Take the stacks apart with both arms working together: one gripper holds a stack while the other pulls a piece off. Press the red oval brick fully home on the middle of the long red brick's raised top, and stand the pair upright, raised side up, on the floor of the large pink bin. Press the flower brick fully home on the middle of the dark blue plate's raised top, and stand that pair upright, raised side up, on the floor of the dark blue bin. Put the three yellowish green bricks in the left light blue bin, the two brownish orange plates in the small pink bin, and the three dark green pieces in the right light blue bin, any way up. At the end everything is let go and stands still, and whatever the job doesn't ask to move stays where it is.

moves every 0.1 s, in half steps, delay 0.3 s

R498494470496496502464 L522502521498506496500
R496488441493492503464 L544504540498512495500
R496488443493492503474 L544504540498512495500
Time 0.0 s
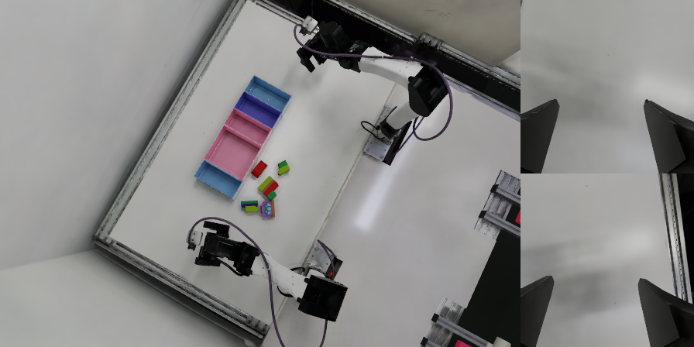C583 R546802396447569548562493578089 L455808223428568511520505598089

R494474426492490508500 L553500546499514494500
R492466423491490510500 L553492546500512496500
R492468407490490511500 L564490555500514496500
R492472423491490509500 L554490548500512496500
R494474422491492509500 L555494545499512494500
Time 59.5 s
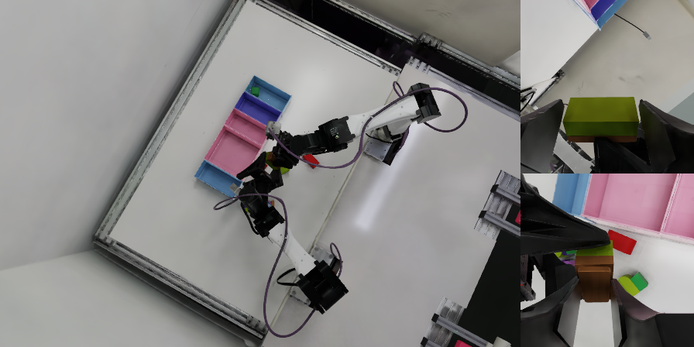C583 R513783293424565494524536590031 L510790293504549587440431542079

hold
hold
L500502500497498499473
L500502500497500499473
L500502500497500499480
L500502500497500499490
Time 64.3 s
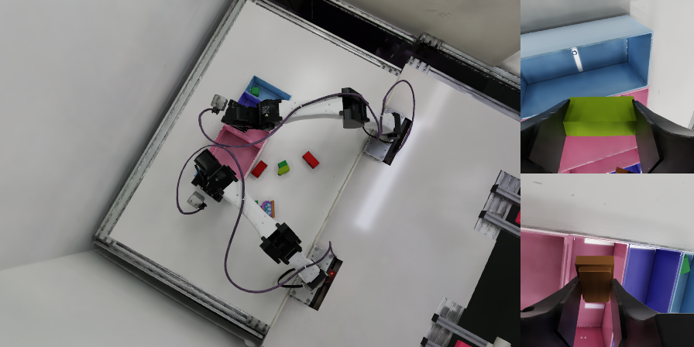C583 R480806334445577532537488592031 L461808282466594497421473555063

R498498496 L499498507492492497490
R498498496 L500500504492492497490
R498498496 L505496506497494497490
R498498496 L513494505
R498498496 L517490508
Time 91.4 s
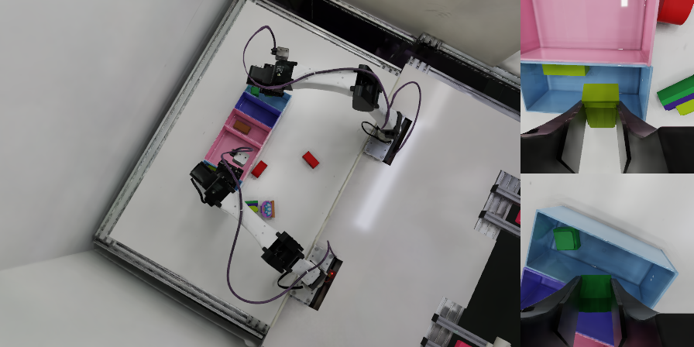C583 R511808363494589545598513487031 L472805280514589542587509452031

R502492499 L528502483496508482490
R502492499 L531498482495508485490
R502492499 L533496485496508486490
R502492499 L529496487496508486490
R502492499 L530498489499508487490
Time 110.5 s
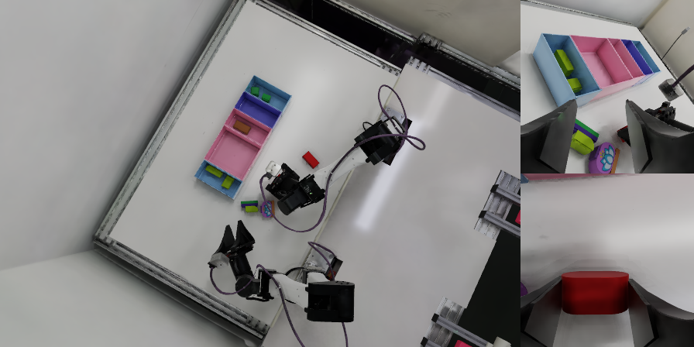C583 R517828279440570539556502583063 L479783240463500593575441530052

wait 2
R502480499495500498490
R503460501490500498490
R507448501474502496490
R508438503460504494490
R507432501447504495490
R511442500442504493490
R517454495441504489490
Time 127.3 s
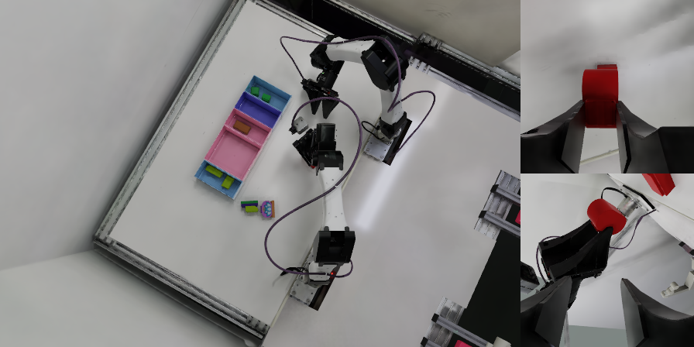C583 R553798334460533415578561487053 L544804304474589537576495565031

L508538479490496502490
L508538479493496503490
L507530482493496503490
L505526482493496503490
L503518483495496502490
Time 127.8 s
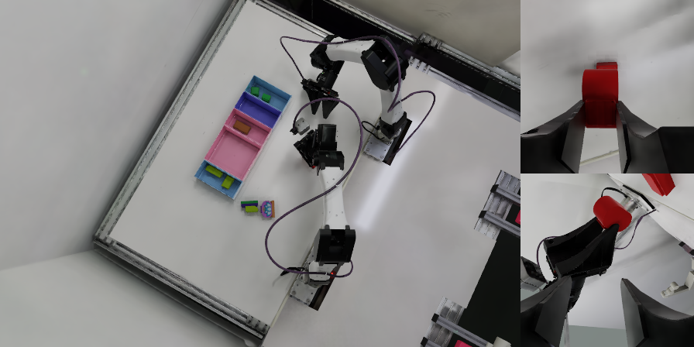C583 R553798334460533415578561487053 L545807303474590536577497564031

L502516484494496501490
L501516482492494501490
L501516482492496501490
L501516482492496501490
L501516482492496501490
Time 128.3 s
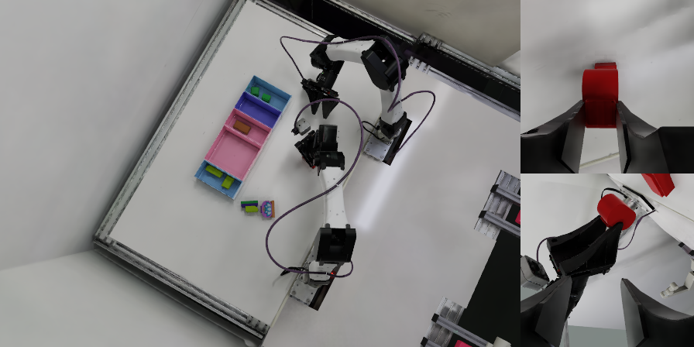C583 R553799335460533415578561487053 L546808303474589536577497564031

L500510485494498501490
L500504489
L499500494
hold
hold
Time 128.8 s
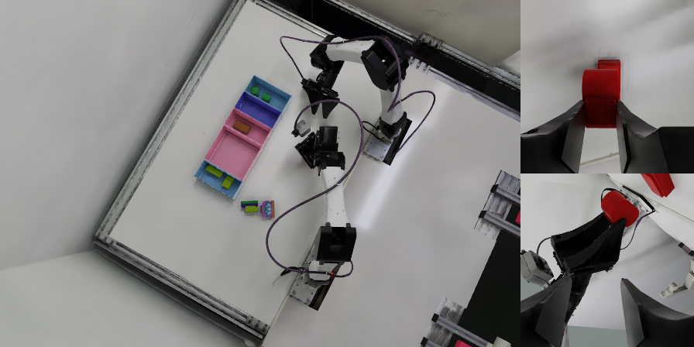C583 R553799335460533415578561487053 L546810301473590533576499565031

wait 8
L502502504496498500490
L503508503490498498490
L506514504490498498490
L511516510495498498490
L511510510
L512506512
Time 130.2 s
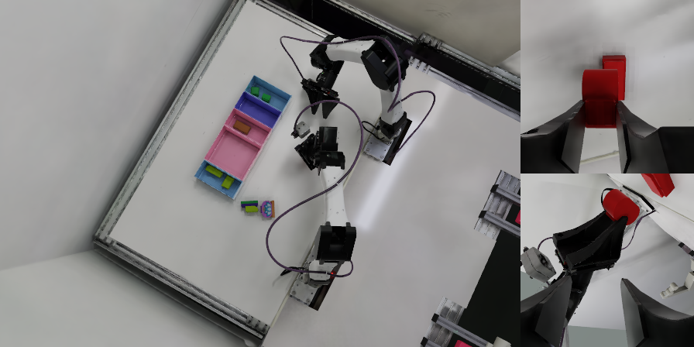C583 R553799335460533415578561487053 L546812300472591530575502566031

L510510513
L508512512
L508516512
L508522512
L507520510
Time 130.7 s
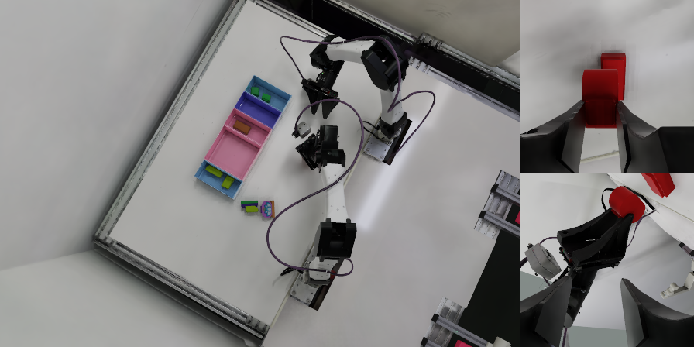C583 R553799335460533415578561487053 L547813299473592527575503566031

L506520508
L503516507
L503514507
L503514507
L505514506
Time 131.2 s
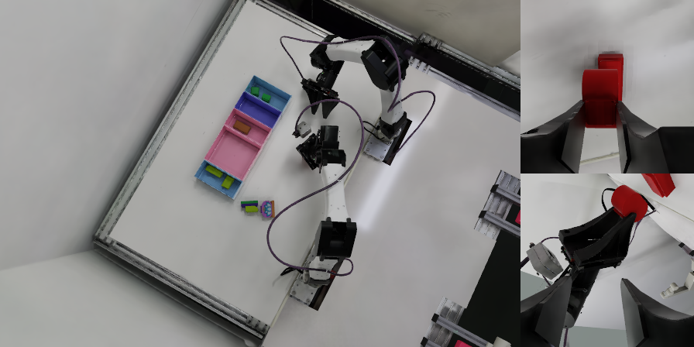C583 R553799335460533415578561487053 L548814300473592528575502566031

L504514505
L503508503
hold
hold
hold
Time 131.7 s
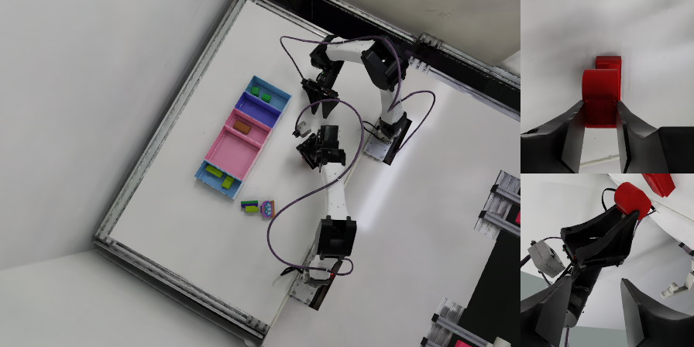C583 R553799335460533415578561487053 L548816301473592528575502566031

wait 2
L503502501
L504508500
L506510499
L508514499
L506512499
L504512500
L503508501
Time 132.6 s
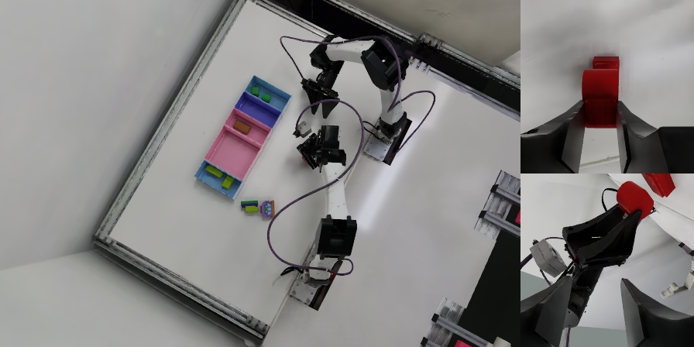C583 R553799335460533415578561487053 L549817301473592528575502566031

L500506500
L500504500
L500504500
L500504500
hold
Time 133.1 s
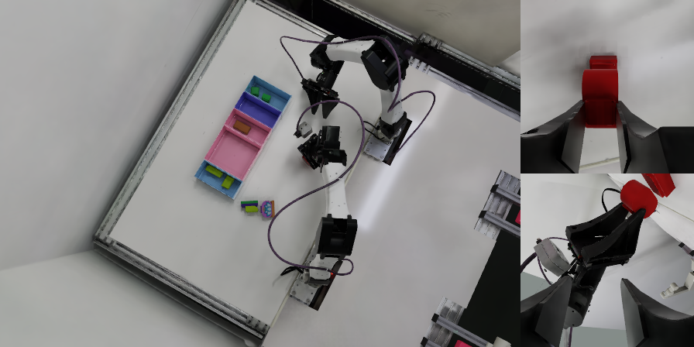C583 R553799335460533415578561487053 L549818301473592528575502566031

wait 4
L500502500
L500506500
L500508500
L499510498
L498510501
L498508501
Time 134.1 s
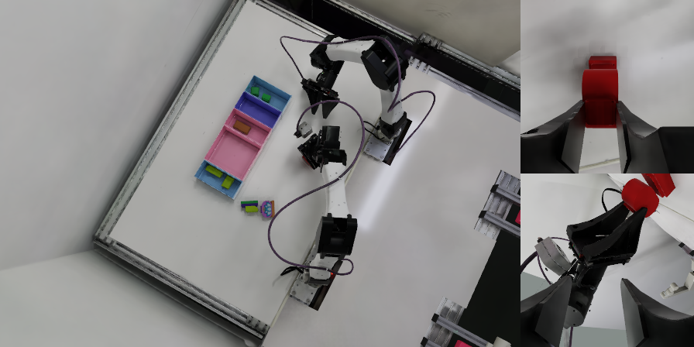C583 R553799335460533415578561487053 L550819301473592528575502566031

L499508503
L498508501
L498510501
L497512499
L499516498
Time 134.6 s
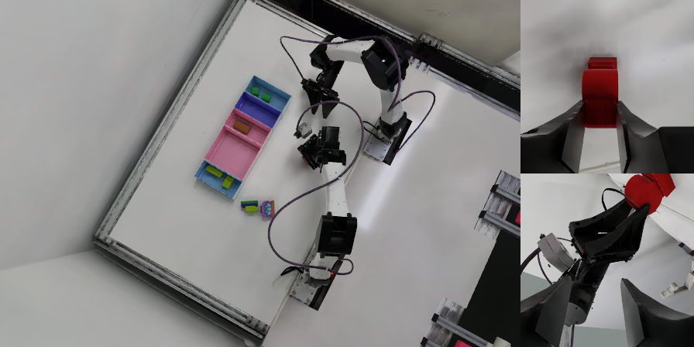C583 R553799335460533415578561487053 L550820301473592528575502566031

L499518498
L500520500
L499522498
L499522498
L499522498
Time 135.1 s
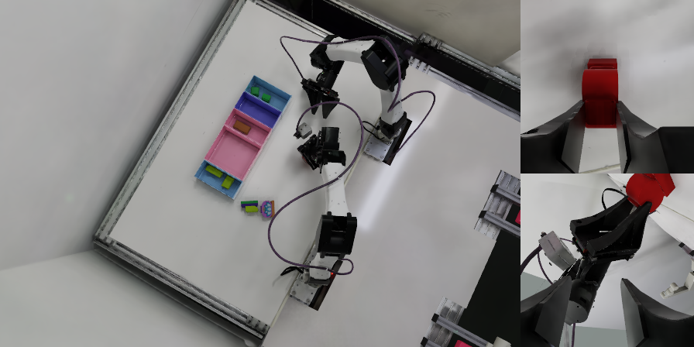C583 R553799335460533415578561487053 L550821301473592529575502566031

L499522498
L499522498
L499522498
L499522498
L499522498
L499522498
L499522498
L499522498
L499522498
L499522498
L499522498
L500512500
L500500500
L493472499
L485446500
L456410500
L428378506
L398366506
L379364499504504498490
L389382490502508499490
L404400486502512499490
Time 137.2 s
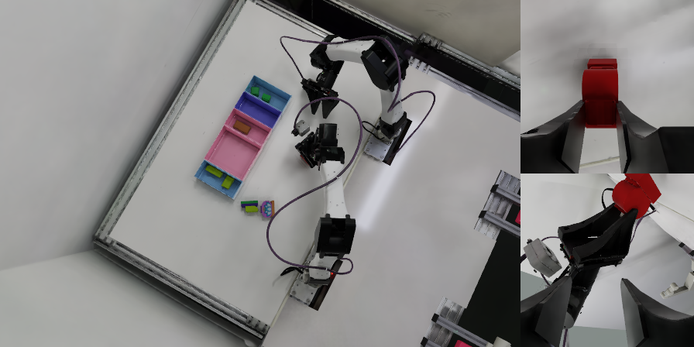C583 R553799335460533415578561487053 L542812303472592527573502568031

L418414488502514499490
L448432490501514497490
L443440495504514498490
L435452496501512497490
L418458497501512497490
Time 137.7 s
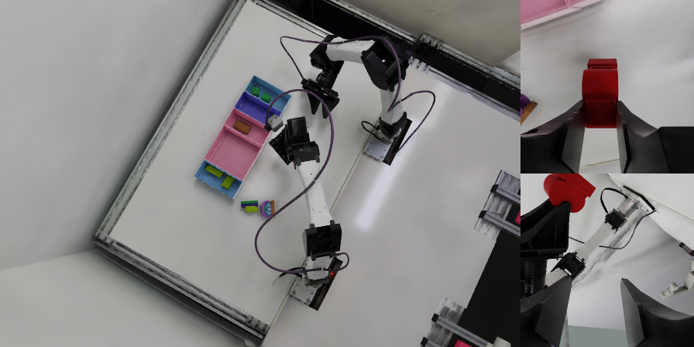C583 R553799335460533415578561487053 L522798302471592527572503569031

L429464499501510497490
L428474495501510497490
L430480496499512498490
L420480503501512497490
L437482506504512498490
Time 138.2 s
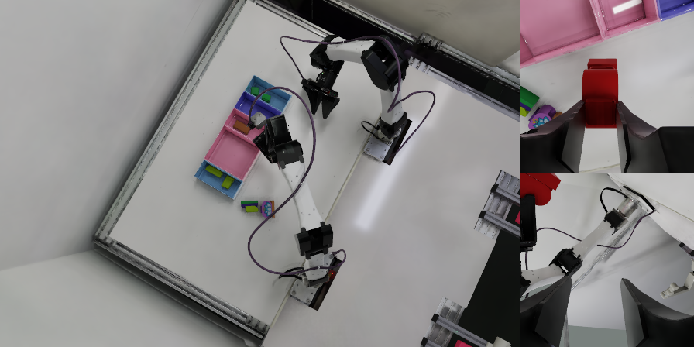C583 R553799335460533415578561487053 L509793302471591528573502568031

L431494498502510499490
L437500495502510499490
L435500502504510498490
L440500507505510498490
L458494508506510499490
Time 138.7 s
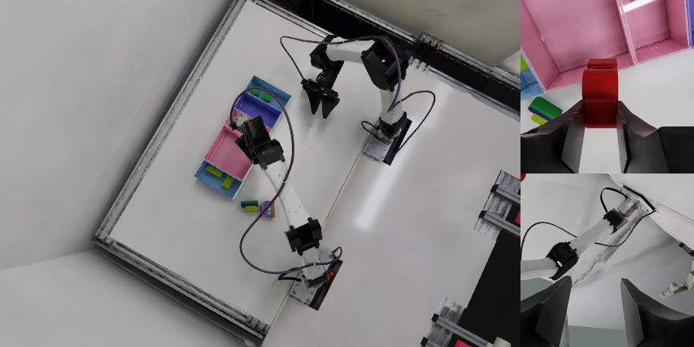C583 R553799335460533415578561487053 L495794302471592527574503567031

L465490505506510499490
L472488506507510501490
L472488510509508500490
L473488512509508500490
L472488515509506500490
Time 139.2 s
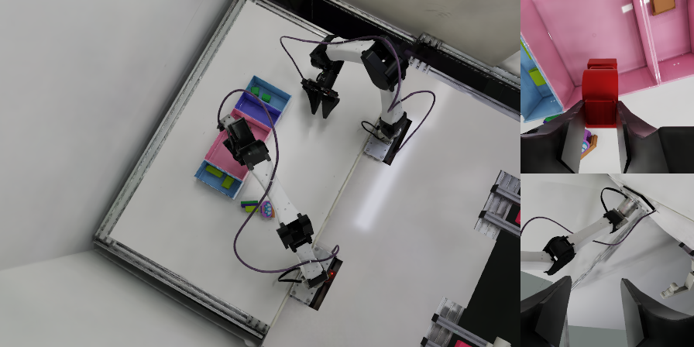C583 R553799335460533415578561487053 L486799301472592526575504566031

L469484514512506501490
L470484511512506501490
L472484510512506501490
L476484511510506502490
L483484510509506500490
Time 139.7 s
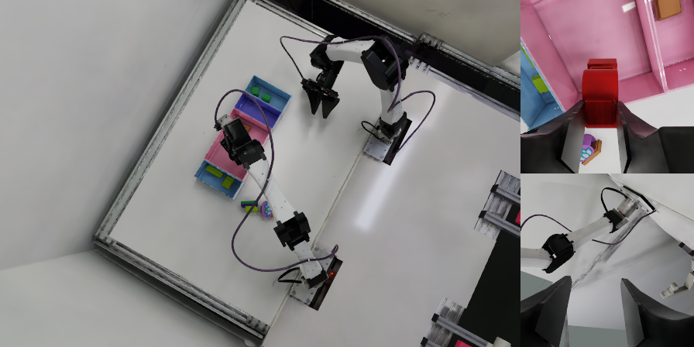C583 R553799335460533415578561486053 L483801301473593526576504565031

L488484512509506500490
L488480512509506500490
L488476512509506500490
L488478512509506500490
L491480509507504501490
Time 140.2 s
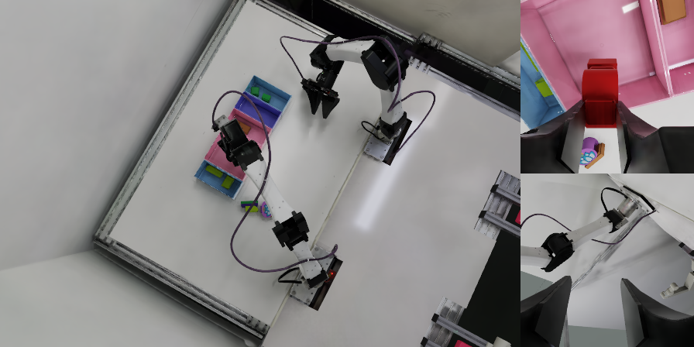C583 R553799335460533415578561486053 L482802301473593526576503565031

L496486502
L500492500
L503494501
L502496499
L504498498
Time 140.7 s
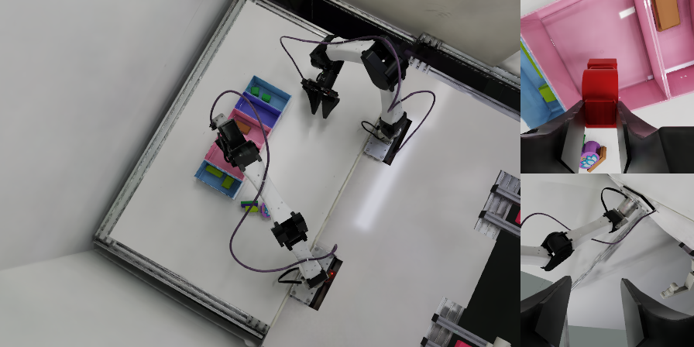C583 R553799335460533415578561486053 L480799303473591530577501564031

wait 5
L501502497
L502506499
L504514498
L505520498
L507530497
L504526500
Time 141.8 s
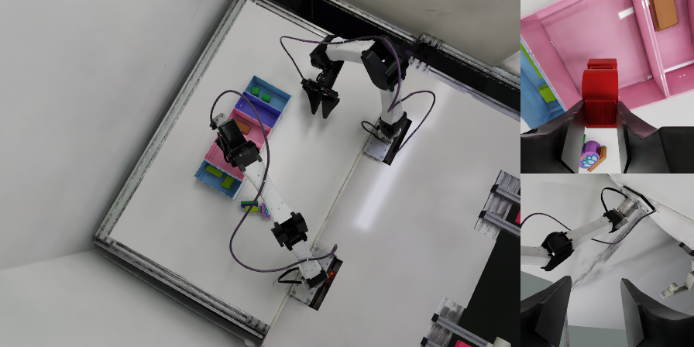C583 R553799335460533415578561486053 L480800303474592530577501563031

L501534506506498504490
L498540510509498505490
L497548512511498506490
L495552513511498506490
L494536516512498508490
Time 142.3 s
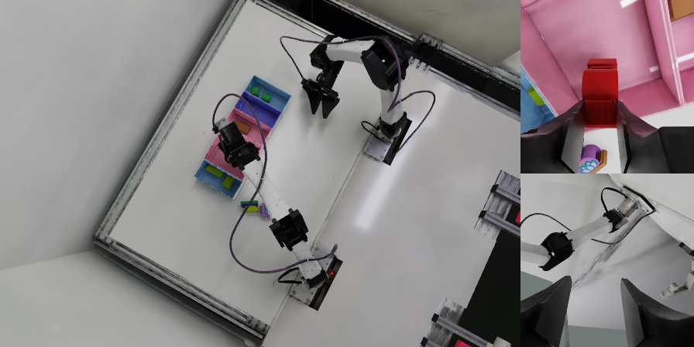C583 R553799335460533415578561486053 L482810301476594526577502563031

L492518521514498507490
L491502519512500508490
L497502512509498505490
L500500504505498502490
L503500501
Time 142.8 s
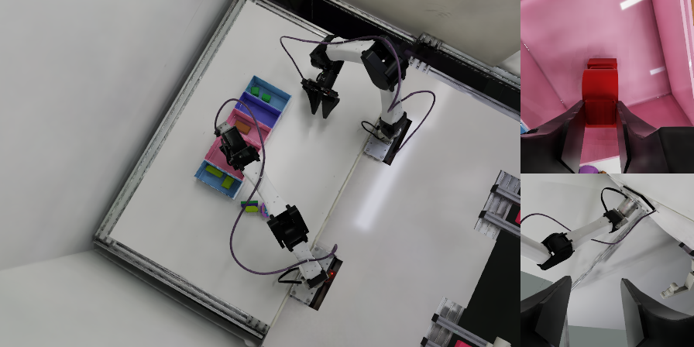C583 R553799335460533415578561486053 L481820301475593527577502563031

L504500500503498501516
L504500500503500501516
L503500501503498501514
L503494501
L500486504
